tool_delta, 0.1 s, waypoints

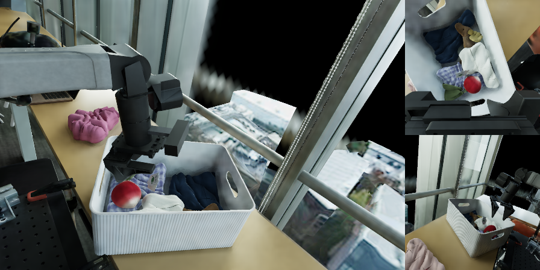R -101 351 407, 20 98 10, -16 13 -98, 74. Camera 537, 12 48 87, 97 -23 0

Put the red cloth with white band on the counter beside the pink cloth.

R489491552493492496499
